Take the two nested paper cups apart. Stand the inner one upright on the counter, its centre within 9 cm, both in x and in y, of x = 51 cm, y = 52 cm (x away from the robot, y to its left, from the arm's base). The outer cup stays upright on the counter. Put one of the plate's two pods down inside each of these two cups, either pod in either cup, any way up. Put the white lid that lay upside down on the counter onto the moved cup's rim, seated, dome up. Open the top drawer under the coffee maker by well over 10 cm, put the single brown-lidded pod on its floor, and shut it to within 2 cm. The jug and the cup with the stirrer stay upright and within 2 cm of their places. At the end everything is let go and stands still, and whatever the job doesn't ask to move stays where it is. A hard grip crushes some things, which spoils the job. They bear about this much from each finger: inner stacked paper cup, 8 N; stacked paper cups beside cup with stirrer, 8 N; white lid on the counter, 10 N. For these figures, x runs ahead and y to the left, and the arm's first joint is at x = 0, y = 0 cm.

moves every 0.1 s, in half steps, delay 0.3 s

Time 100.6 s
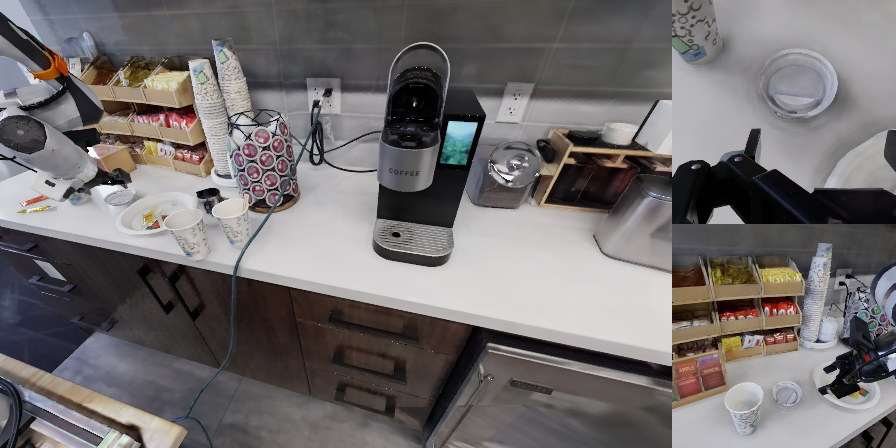C538 R324604429466571562589503546088e362473328

R492544521499498493500
R495536518
R502530517
R508528517
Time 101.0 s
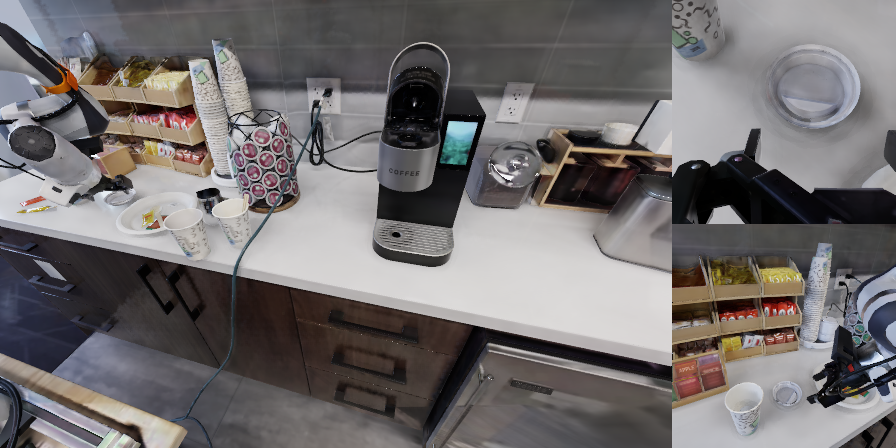C538 R319612433466573560588502548088e359479335

R509526516e478516515
R509524513e477514511
R507520510
R504516507
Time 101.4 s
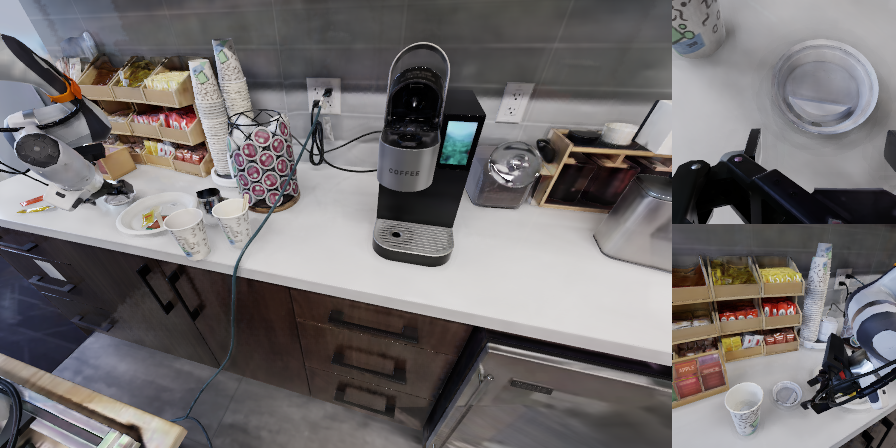C538 R316617435466573559588503547088e355483339

R505516509
R510516510
R512512508
R514506506e490502501
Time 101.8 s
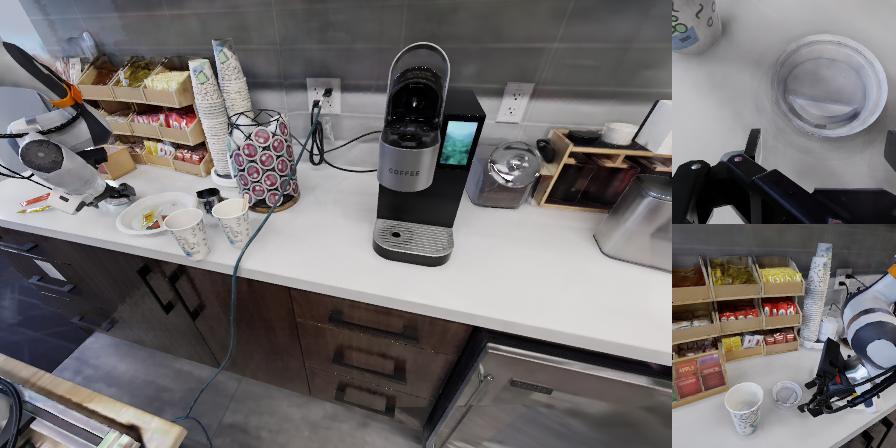C538 R315620436466573560588502548088e352485341

R514502503e492498497
R513498502
R511498500
R513496499
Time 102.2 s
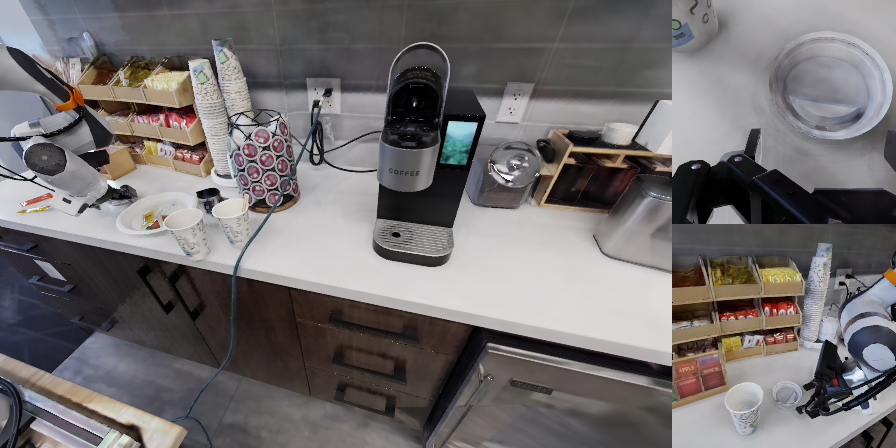C538 R315622437467573560588502547088e351486342

R514496498
R509496497
R504496496
R502496496
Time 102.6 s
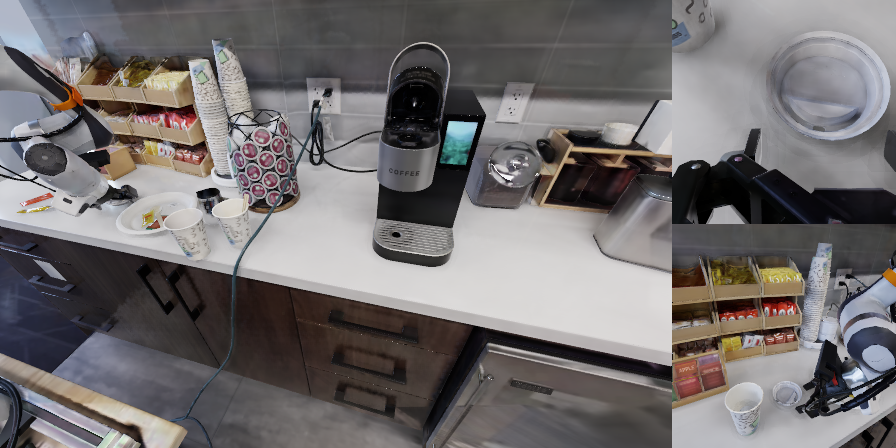C538 R316623437467573560588501547088e350487342

R502496496
R502496496
R500496494
R500496494
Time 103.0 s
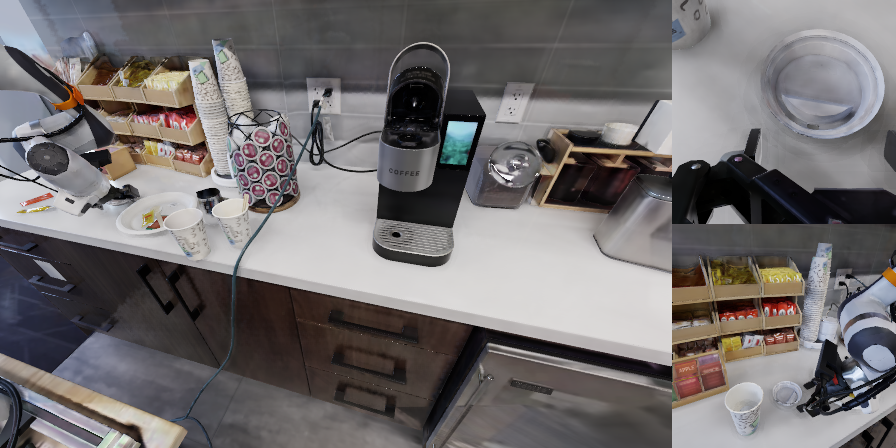C538 R317623438467573560588501548088e350486342

R500496494
R502496496
R500496497
hold
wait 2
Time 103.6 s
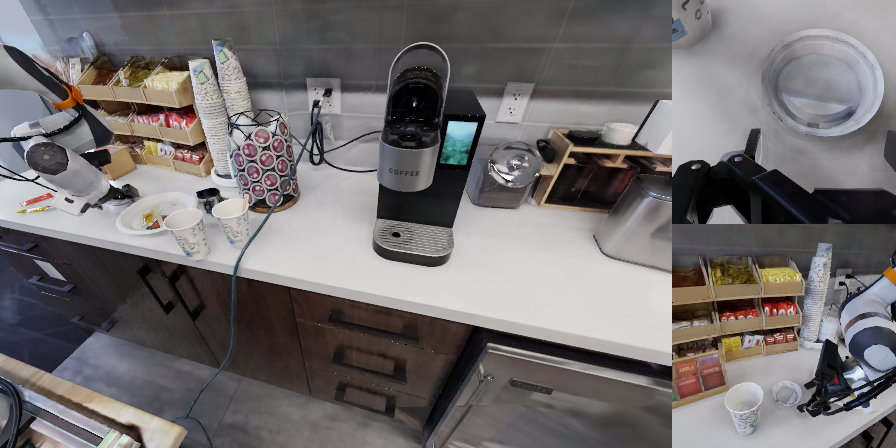C538 R317622437467573560588501548088e350486342

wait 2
R494502517
R489502529
R488502531
R486504535
R486510535
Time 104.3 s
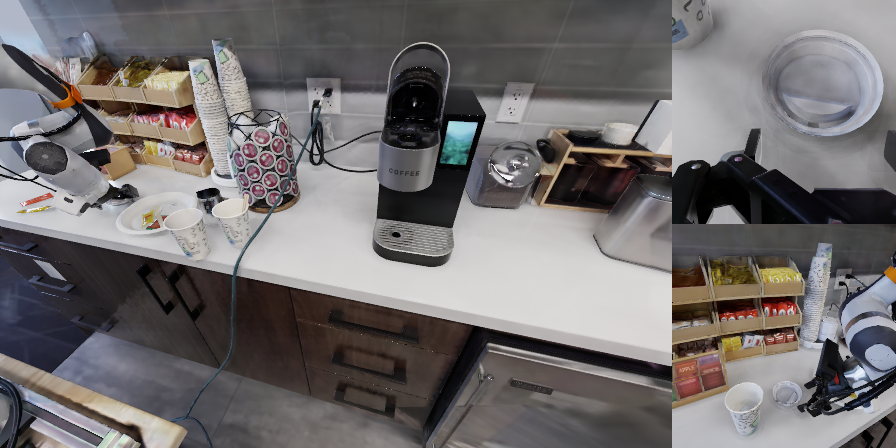C538 R316621437467573560588501548088e350486341

R489514532
R492518529496500496500e484528521
R492518527496500496500e482528519
R492518524495500494500
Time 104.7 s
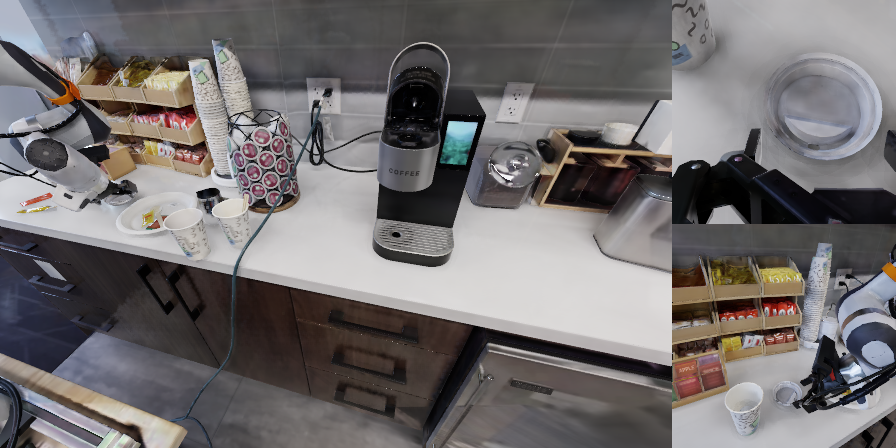C538 R315619440466571561588501548088e350486341

R492518524495502494500
R495518524495502494500
R496518525495502494500
R496518525496502496500
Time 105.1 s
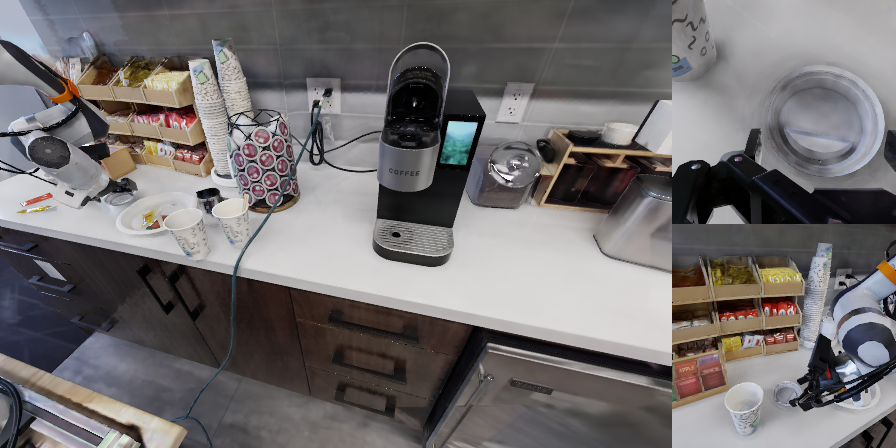C538 R313619443465571561587501549088e349487342

R495518521496502496500
R495520515496502496500
R497522511495500494500
R498522510495500494500
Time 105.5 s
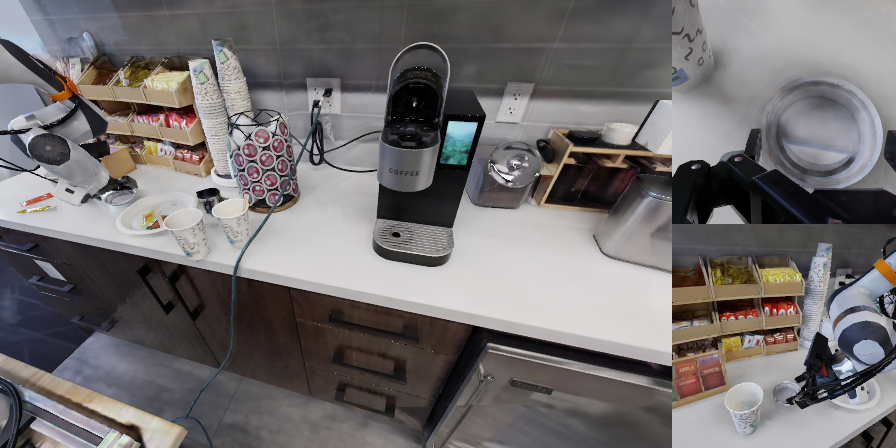C538 R313618445465571561588501548088e349488343

R498520510495502494500
R497520511496502496500
R497516511
R498512510
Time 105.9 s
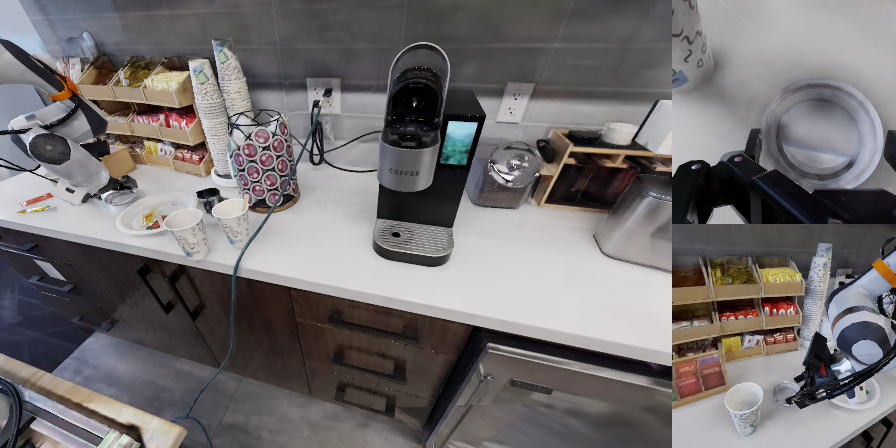C538 R312618445466572561587501548088e349488343

R501508507
R504502504
R504498502
R504496499
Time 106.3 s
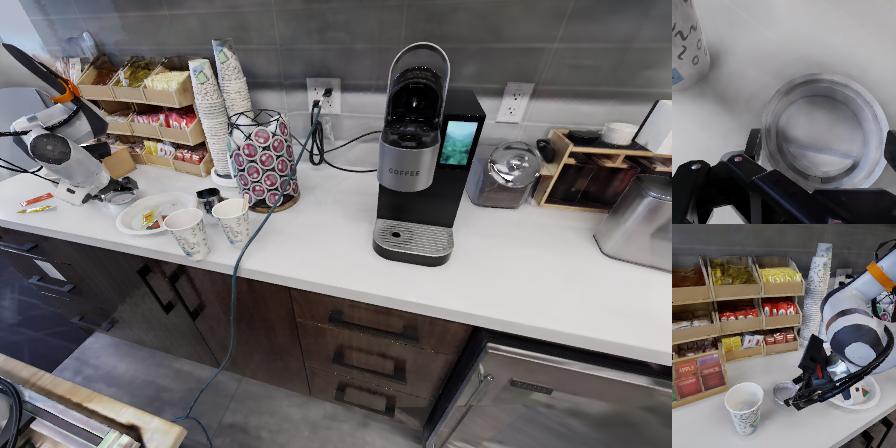C538 R312621446467573560588500548088e348491345

R501496499
R500496497
R500496497
R500496497
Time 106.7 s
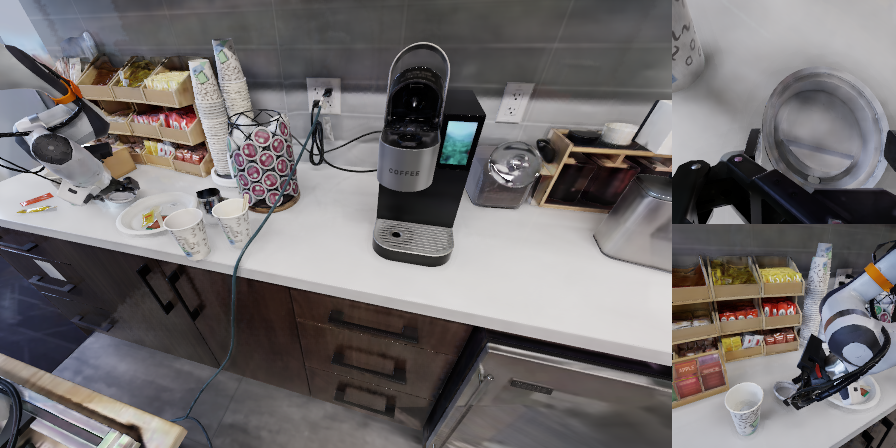C538 R312621447467573560588500548088e348491345

R500496497
R500496497
R500496497
R503492492
R508486485
R511486479
R511488473
R509490478
R505498482
R502504487
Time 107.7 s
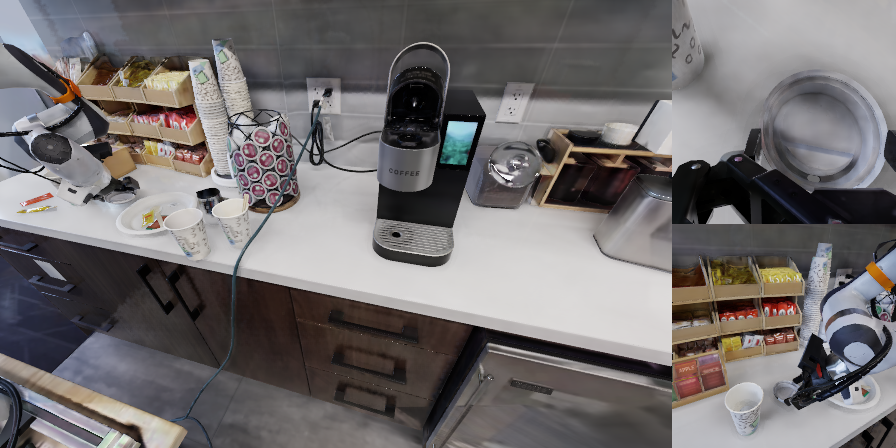C538 R313620446468574560588500548088e348490345

R500506489
R499504493
R497502494
R496500496
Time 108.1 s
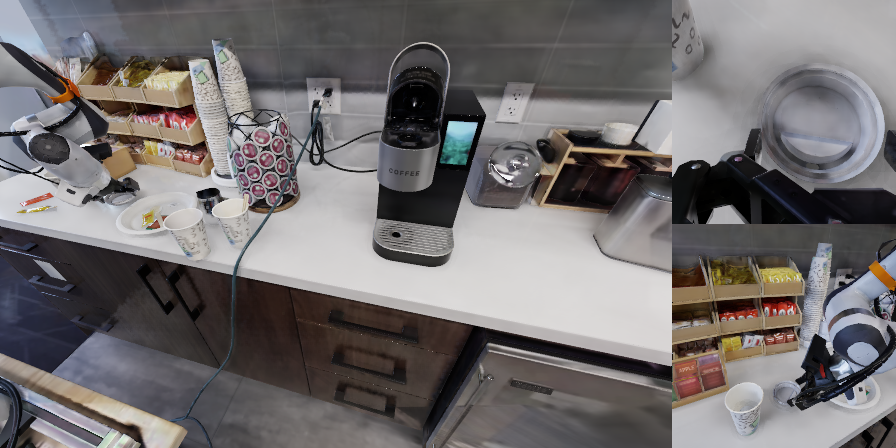C538 R314621444468574559588500547088e348490344

R497500497
R497500497
R497500497
R499498496
R500498497
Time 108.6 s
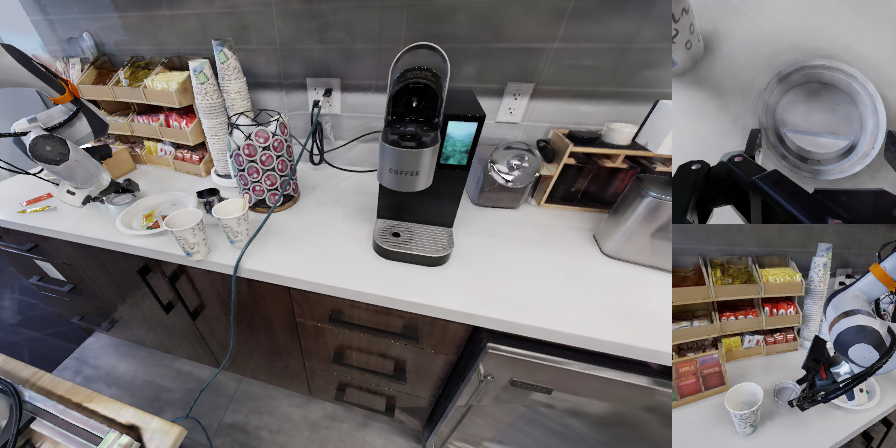C538 R314621444468574559588500547088e348490344

R500496497
R501494499
R501494499
R500496500
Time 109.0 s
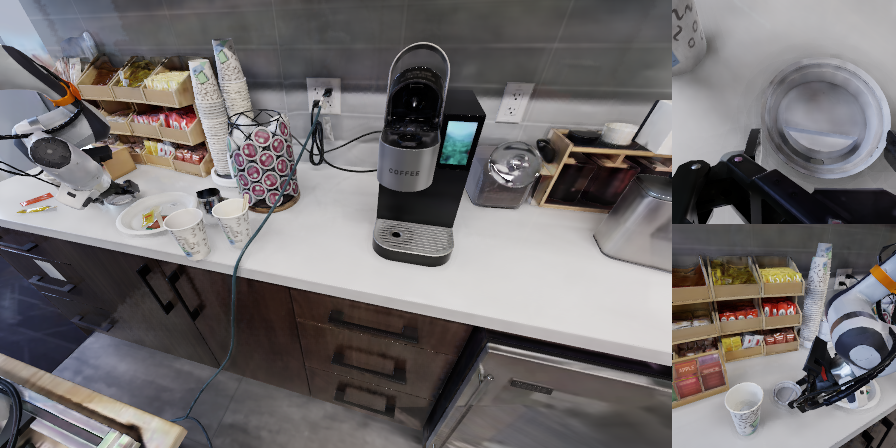C538 R314622443467573560588500548088e348489344

hold
hold
hold
hold
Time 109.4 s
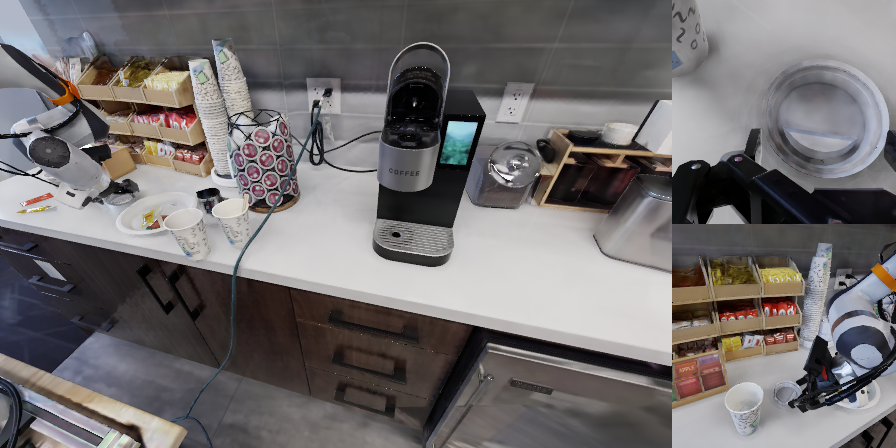C538 R314621443467573560588500548088e348489344

R503500503
R503498506
R503498509
R500498511
R497498514
R492498515
R494498514
R494498514
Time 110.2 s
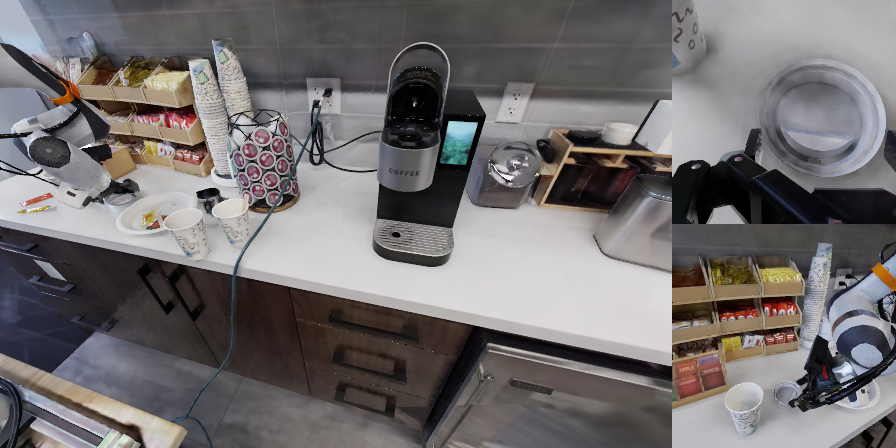C538 R314621444467573560588500548088e348489343

R495500513
R497502511
R497502511
R497502511
R497504508
R500506506
R500510503
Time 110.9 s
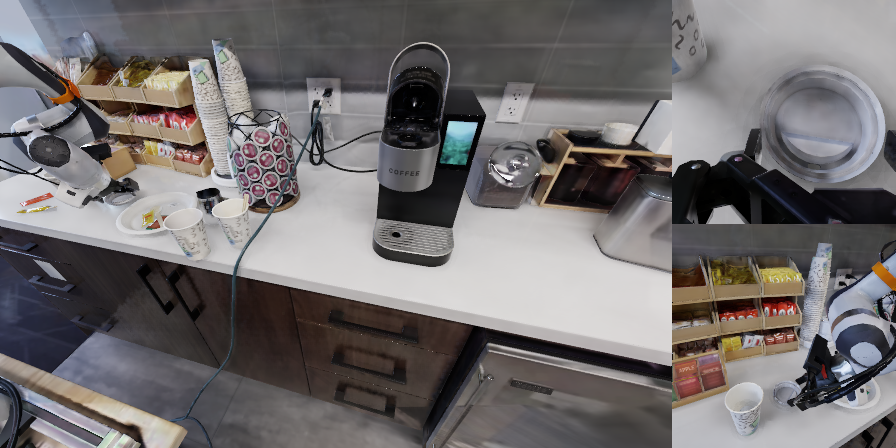C538 R313620444467572561588500548088e348489344

R501510501
R500510500
R500506500
hold
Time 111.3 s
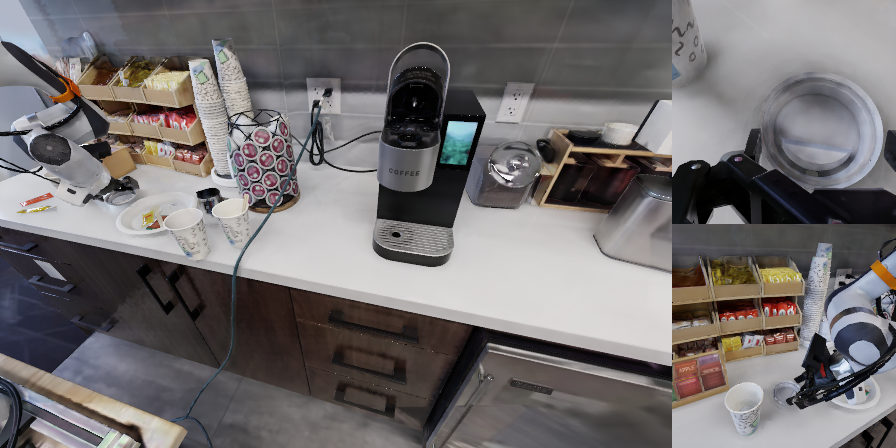C538 R313620445467573560588500548088e348489344

hold
hold
hold
hold
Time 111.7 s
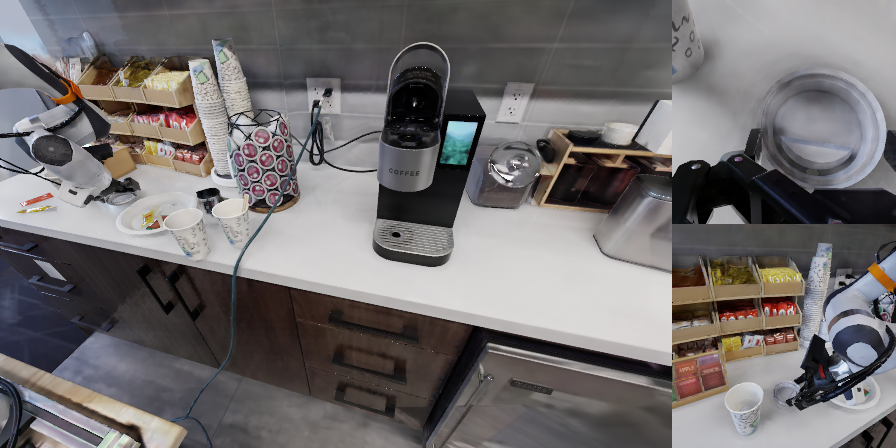C538 R313621445467573560588500548088e348490345

R497498500
R497496500
R497496503
R496496504
R496498504
R496498504
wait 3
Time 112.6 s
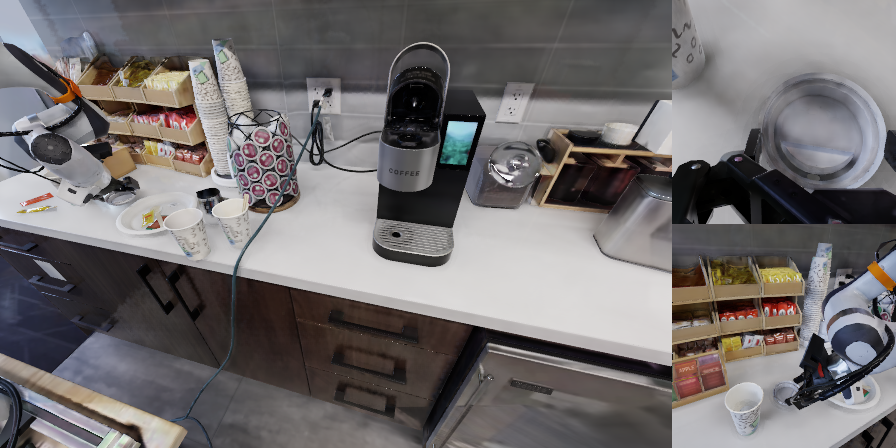C538 R313620446467573560588500548088e348490345

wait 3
R500504500
R500504500
R500504503
R498502504
R497500506
R496498507
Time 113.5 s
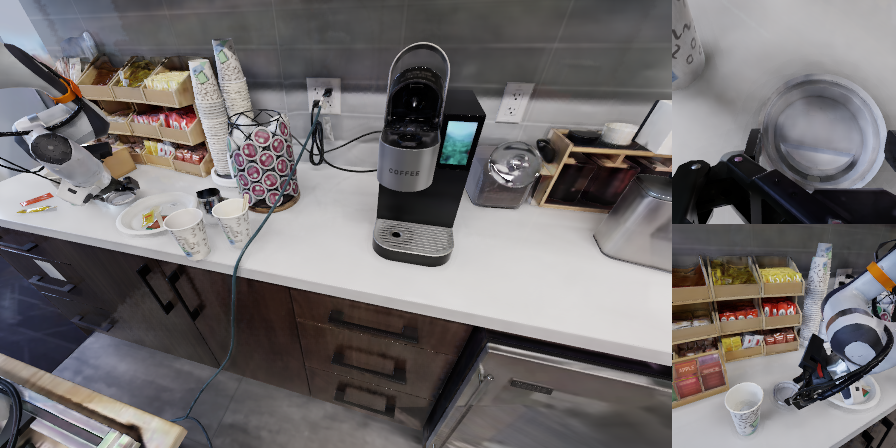C538 R313621446467573560588500548088e348491345

R496498507
R496498507
R497500506
R497500503
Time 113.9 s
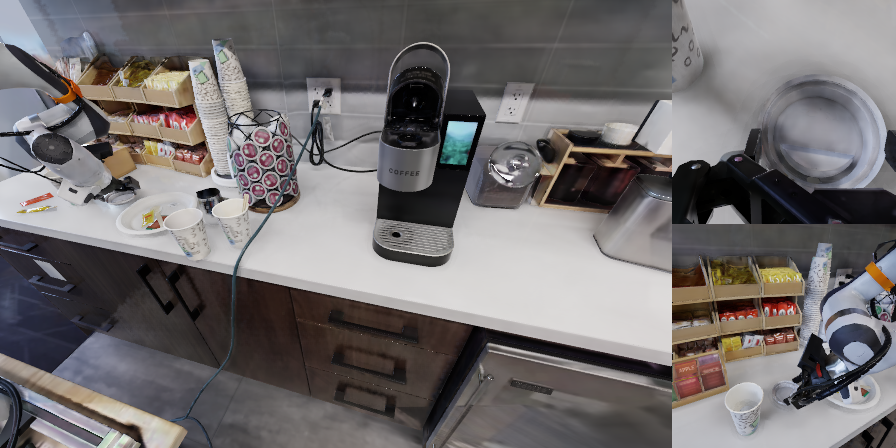C538 R312621447467573560588500548088e348491345

hold
hold
hold
R499502499
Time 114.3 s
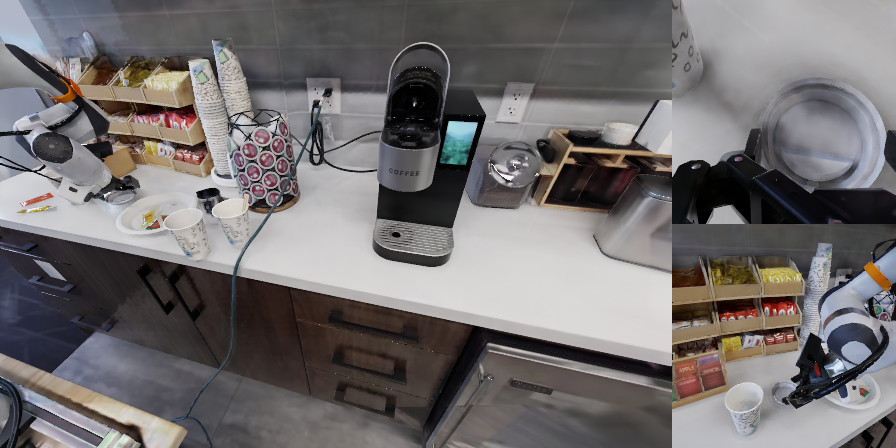C538 R312620448467573560588500548088e348492346

R500504500
R500506500
R500508500
R500510500
R500512500
R501512499
R500512497
R502510496
R502510496
R502510496
R502510496
R503510497
R503510497
R503510497
R503510497
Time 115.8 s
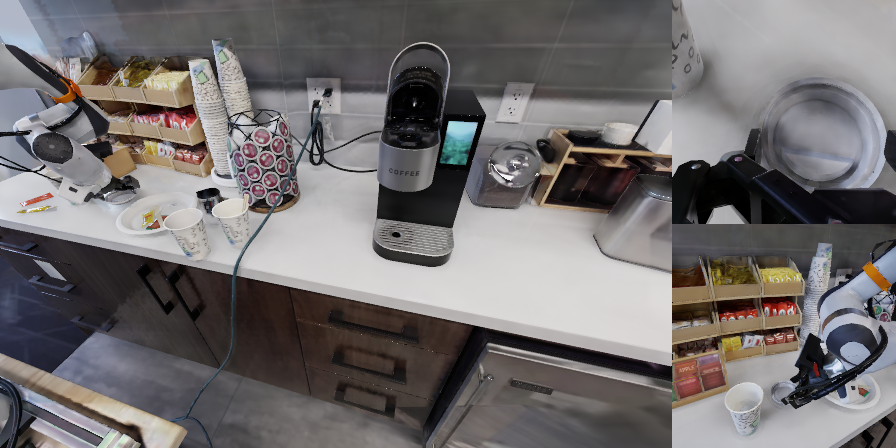C538 R312621448467573560588500548088e347492346

R503508497
R503508497
R501508499
R503508497
R503508497
R501500499
R503490497
R503478497
R503464497
R502466496
R503466497
R501466499
R503466500
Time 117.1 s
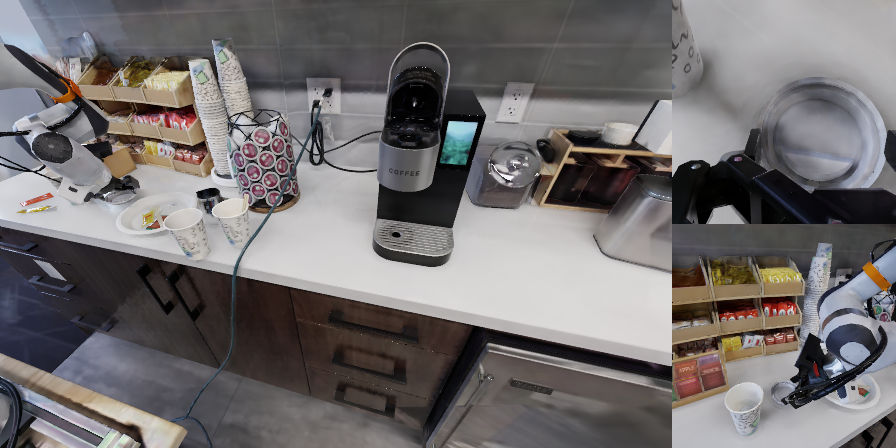C538 R311621448468573560588500548088e347492346

R503466500
R503466500
R504468502
R504474502
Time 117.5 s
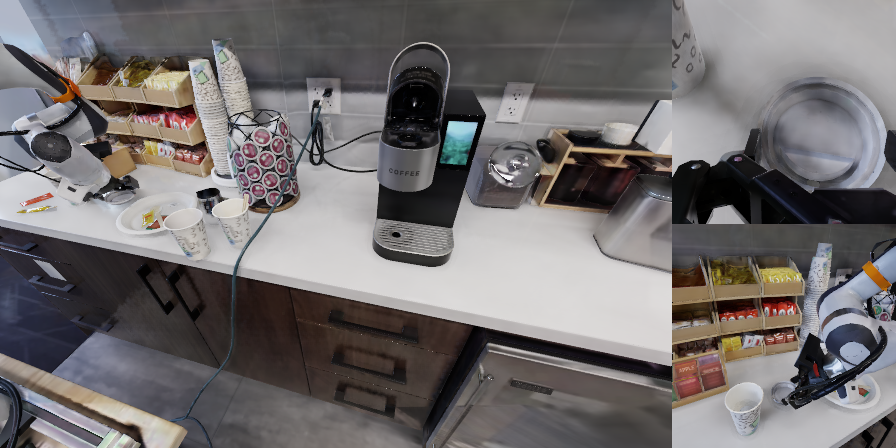C538 R311620448468574559588500548088e348491345

R503484497
R502496493
R499502490
R497504494
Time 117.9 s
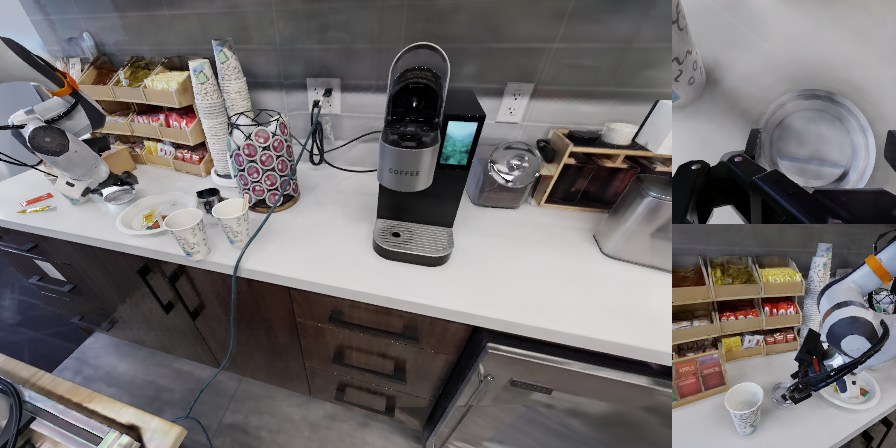C538 R312616449468573560588500547088e349490345

R499502499
hold
hold
hold
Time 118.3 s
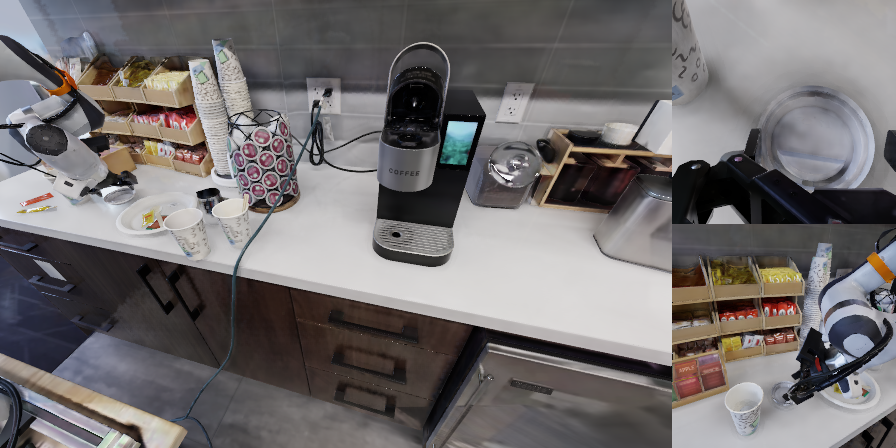C538 R312616447468574560588500548088e349489344

hold
hold
hold
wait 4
R503512492
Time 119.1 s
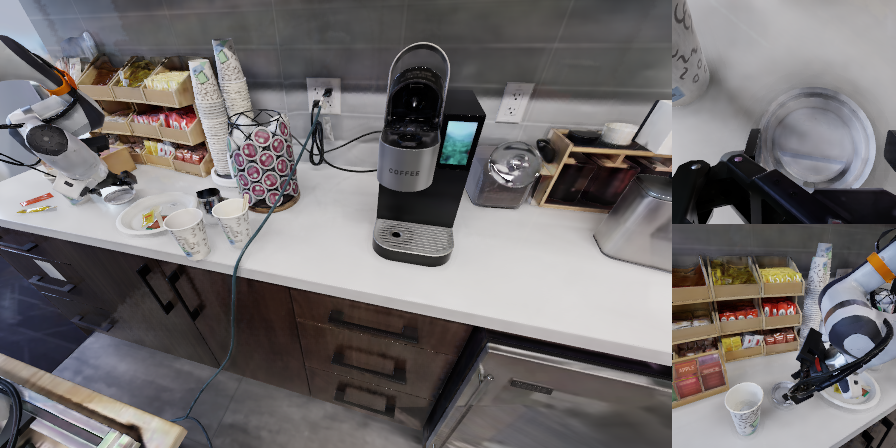C538 R312616448467573560588500548088e349489344

R506520486
R506520483
R505524485
R500522489
R499518493
R496516498
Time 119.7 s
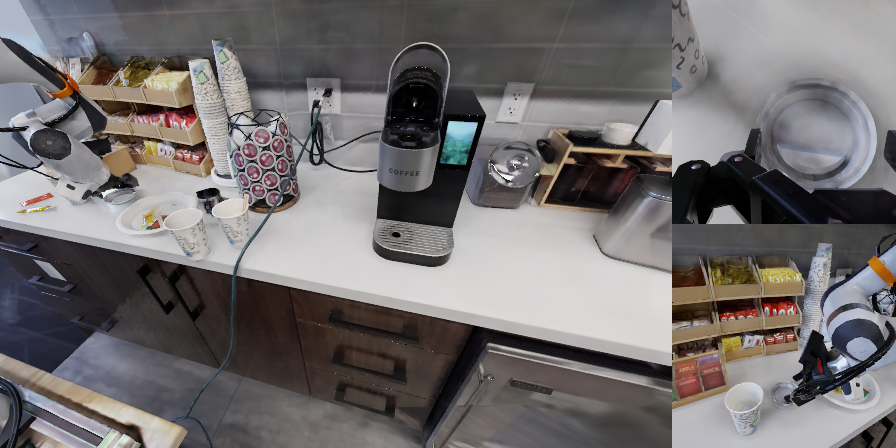C538 R313618446467573560588501548088e349489344

R494514503
R493512507
R491512508
R491512511
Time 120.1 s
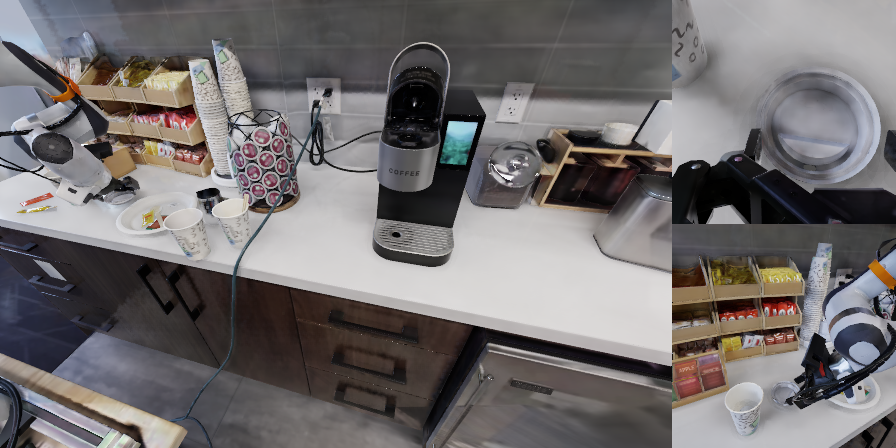C538 R313620445466573560588501548088e349489344

R492512512
R492512515
R492512518
R491512519
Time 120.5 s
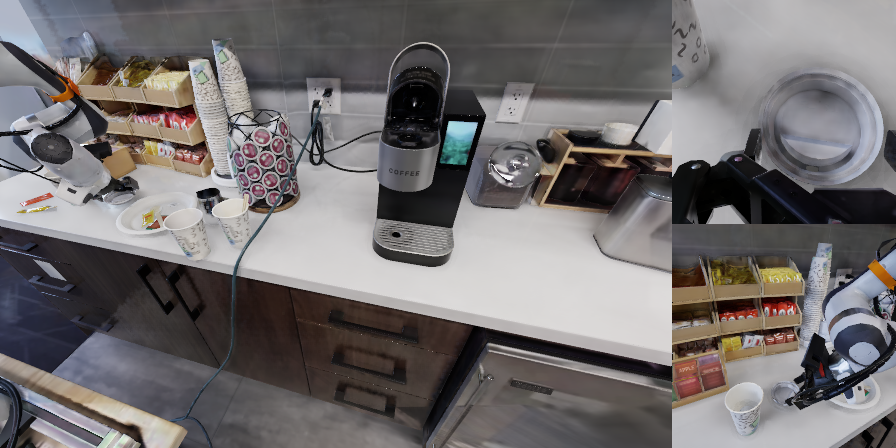C538 R313620445466573560587501549088e349489344

R489512521
R491514517
R492516515
R492518512
R492518512
